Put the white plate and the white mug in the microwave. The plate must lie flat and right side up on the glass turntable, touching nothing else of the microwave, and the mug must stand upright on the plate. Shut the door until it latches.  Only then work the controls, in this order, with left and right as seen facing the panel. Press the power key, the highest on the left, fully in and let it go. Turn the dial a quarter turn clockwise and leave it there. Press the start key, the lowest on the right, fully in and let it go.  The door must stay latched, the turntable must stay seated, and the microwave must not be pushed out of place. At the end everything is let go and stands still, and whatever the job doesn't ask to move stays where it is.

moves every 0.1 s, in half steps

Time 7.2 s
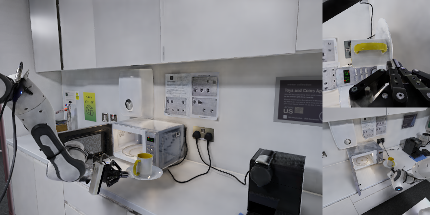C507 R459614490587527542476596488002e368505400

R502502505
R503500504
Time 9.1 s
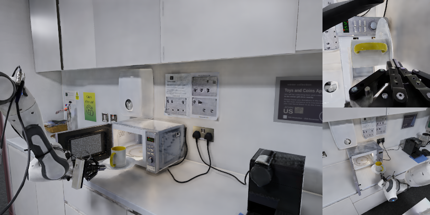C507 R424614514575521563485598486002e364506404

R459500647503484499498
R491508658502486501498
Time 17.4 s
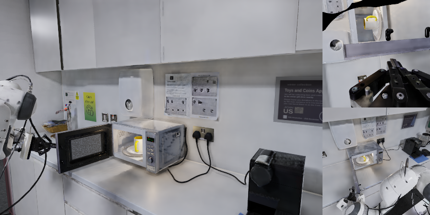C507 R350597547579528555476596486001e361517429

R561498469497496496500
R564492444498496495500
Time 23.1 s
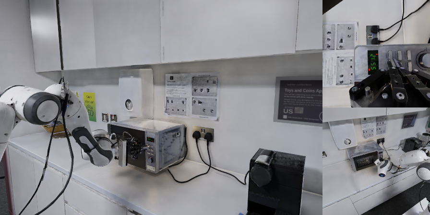C507 R481595536591506542494600499001e392519419

R513512524
R513514524
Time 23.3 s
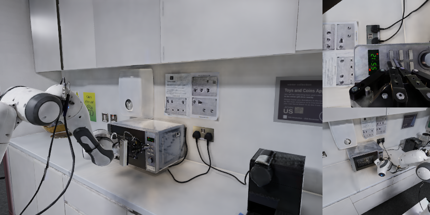C507 R482594537591506542494600499001e393520420

R509514518
R505512513495498502499
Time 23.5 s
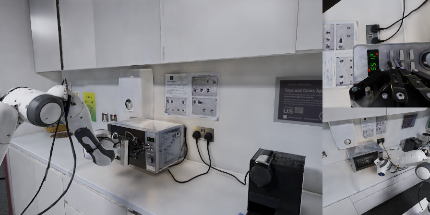C507 R483595538591506542494600500001e393520420

R502512510495498502500
R502512510495498502499
R502512510495498502500
R502512510495498502500
R502512510495498502500
R502512510495498502499
R502512510495498502499
R502512510495498502500
R502512510
R502512510
R502512510
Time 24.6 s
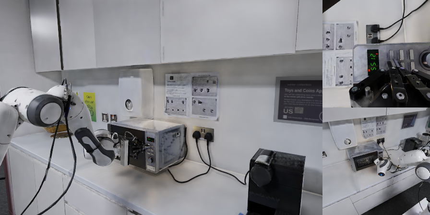C507 R483595538591506542494600499001e394521420

R483512490495498502514
R466512468495498502508
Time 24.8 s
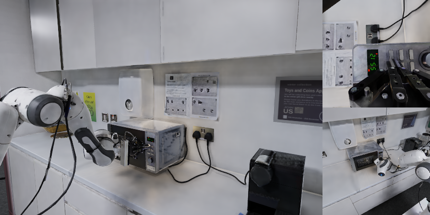C507 R483595537591506542494600499008e393520420

R456518452496498500516
R449520440497498501508
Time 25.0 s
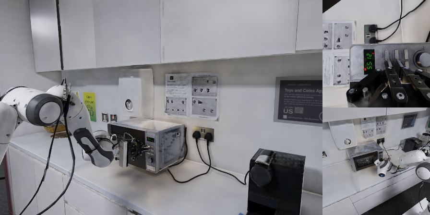C507 R481597536590507542493600497016e393520420

R460542445503502499524
R476564453508504497517
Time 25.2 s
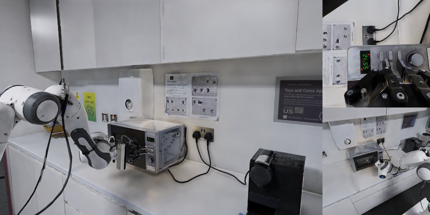C507 R479600532591507542493600498025e392519419

R490582466511504496530
R499596479511504496522
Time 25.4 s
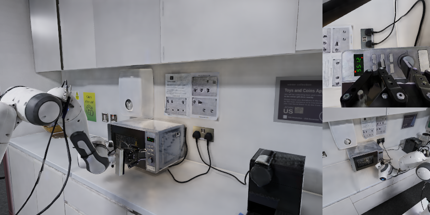C507 R478606530591506541493600501042e393520420

R507584495508504497519
R514568507506502496511
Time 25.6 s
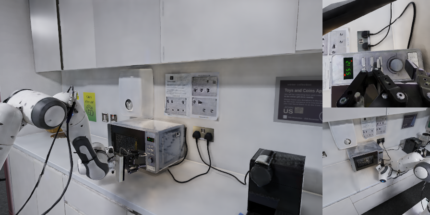C507 R479611529592505540493600502054e395523422

R520538523
R527516533
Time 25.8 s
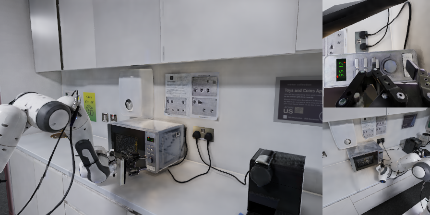C507 R480615530592504539494600503058e398526425

R527506537
R527504537
